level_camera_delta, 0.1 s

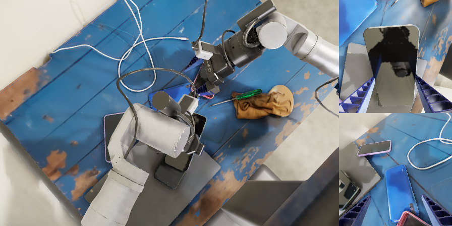R 58 812 295, -77 57 -28, -13 29 95, 94. L 43 788 107, 29 95 9, 87 -22 -44, 74. Camera 907, 0 97 23, 100 0 0

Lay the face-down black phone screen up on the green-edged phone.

R483521490515491492501 L490517475493505517459
